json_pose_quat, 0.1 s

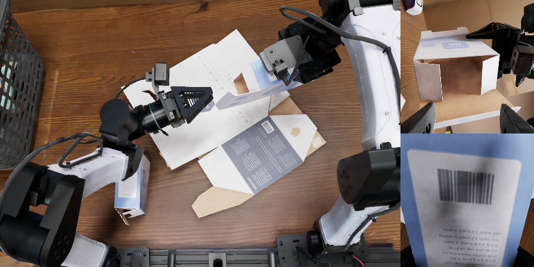R 362 -203 249, 16 25 -95, 91 34 25, 61. L 318 -20 231, 29 -95 8, -24 0 97, 51. Camera 9 -30 870, 33 4 -94, -7 -99 -7
{"right": {"position": [0.362, -0.203, 0.249], "rotation": [0.003, -0.554, -0.818, -0.153], "gripper": 0.061}, "left": {"position": [0.318, -0.020, 0.231], "rotation": [0.708, 0.679, 0.023, 0.192], "gripper": 0.051}}

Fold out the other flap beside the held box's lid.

{"right": {"position": [0.362, -0.202, 0.249], "gripper": 0.020}, "left": {"position": [0.333, -0.054, 0.249], "rotation": [0.716, 0.668, 0.031, 0.199], "gripper": 0.050}}
